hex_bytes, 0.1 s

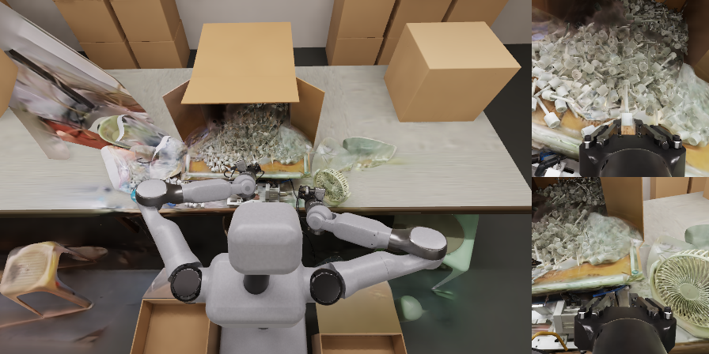R 159 1116 654, -9 58 81, 98 18 -1, 23. L -77 1133 801, 10 58 81, 93 -33 12, 18. Camera 1307, -2 84 54, 100 2 0

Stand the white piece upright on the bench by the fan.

8A071488188476B820B738218237F175F83E8B7D97
